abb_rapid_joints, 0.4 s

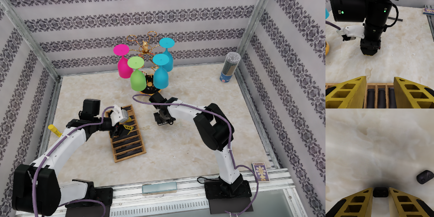R joints 38 122 84 -36 5 22, 364 -36 17, 27 10 -96, 26 -96 -2, 18. L joints -9 75 46 -23 51 45, 270 115 175, 22 -83 -51, -97 -25 0, 35. Camera -127 -14 933, 53 -2 -85, -5 -100 0
T_ROB_R: MoveAbsJ [38.1,121.6,83.6,-36.3,4.7,21.6], vmax, fine, tool0;
T_ROB_R: g_MoveTo 18.3;
T_ROB_L: MoveAbsJ [-9.5,74.6,45.9,-23.5,51.1,45.0], vmax, fine, tool0;
T_ROB_L: g_MoveTo 34.6;

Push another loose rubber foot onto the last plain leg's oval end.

T_ROB_R: MoveAbsJ [34.2,93.9,55.7,0.0,-17.6,44.4], vmax, fine, tool0;
T_ROB_R: g_MoveTo 12.3;
T_ROB_L: MoveAbsJ [-11.9,77.6,47.4,-21.9,51.5,45.2], vmax, fine, tool0;
T_ROB_L: g_MoveTo 35.4;
